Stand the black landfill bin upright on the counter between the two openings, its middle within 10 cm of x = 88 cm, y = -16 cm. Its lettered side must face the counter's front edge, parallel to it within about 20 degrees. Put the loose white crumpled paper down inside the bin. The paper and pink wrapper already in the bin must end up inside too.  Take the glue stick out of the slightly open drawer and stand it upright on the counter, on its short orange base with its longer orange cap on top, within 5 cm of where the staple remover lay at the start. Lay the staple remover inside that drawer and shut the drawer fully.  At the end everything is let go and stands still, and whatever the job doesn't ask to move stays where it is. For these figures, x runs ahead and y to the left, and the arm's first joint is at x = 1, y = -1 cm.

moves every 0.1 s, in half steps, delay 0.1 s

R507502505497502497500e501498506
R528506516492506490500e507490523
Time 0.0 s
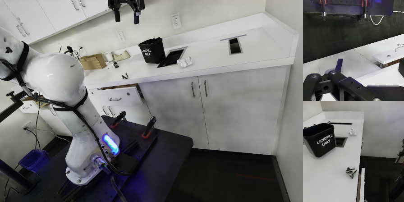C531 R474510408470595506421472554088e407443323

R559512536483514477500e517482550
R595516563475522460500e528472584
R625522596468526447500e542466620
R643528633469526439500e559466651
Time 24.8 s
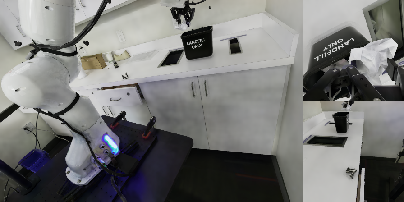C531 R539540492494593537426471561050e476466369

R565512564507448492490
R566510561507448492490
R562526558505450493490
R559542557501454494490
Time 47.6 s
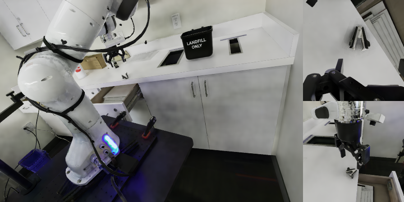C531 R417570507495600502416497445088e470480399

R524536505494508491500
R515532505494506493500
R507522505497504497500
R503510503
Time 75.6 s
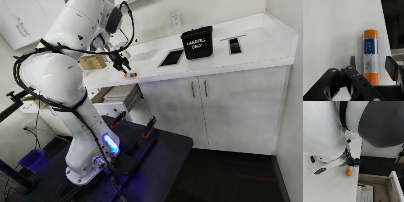C531 R429586508542588477452499412052e447488419

hold
hold
hold
hold
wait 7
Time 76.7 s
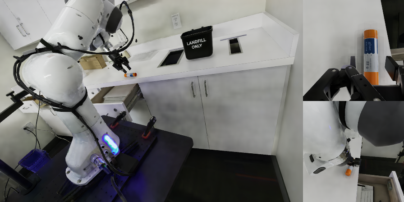C531 R429585508541588477452499412052e447488419

hold
R494524493500502500494
R492548490500504500494
R492558491
R495560497
R497544505
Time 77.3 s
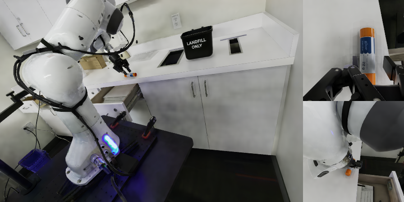C531 R428590505541588474452497413046e448490420

R498526511506504499500
R497514513505504497500
R497508515505502497500
R497506515505502497460
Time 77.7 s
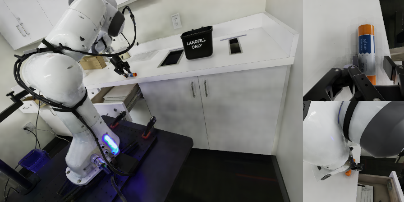C531 R428593505540588474451496413046e448492420

R497506515505502497460
R497506513505502497460
R498506511503502497466
R500504508502500500473
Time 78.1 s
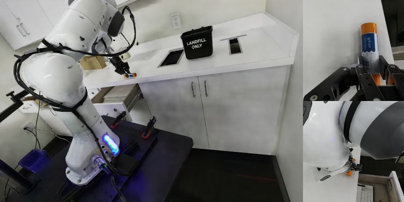C531 R428593506541588475450499413027e448492421

R501504506502500500473
R500504502502500500473
R502504502
R502504500
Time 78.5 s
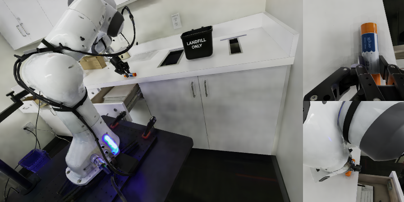C531 R428593506542588476450500413027e447492421

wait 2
R500490500
R500476500500500502490
R500464500
R500452498501500504490
R491432498508500517490
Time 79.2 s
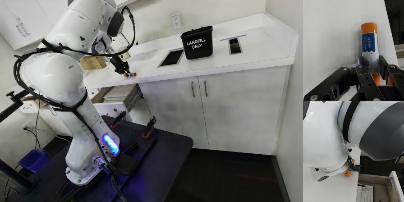C531 R428593508541588477450501413027e448491420

R483416497515500532490
R480410492517498543490
R482412483521498549490
R483424477521496551490
